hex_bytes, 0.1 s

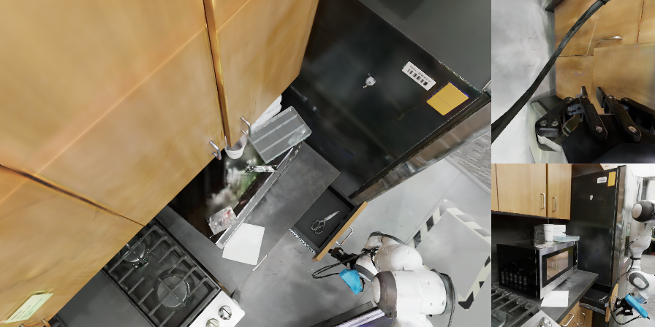R 386 1719 71, -52 79 32, -58 -60 55, 24. Camera 1589, 0 96 28, 100 0 0

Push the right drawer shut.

7F687A8697AE7DE7F3BC3
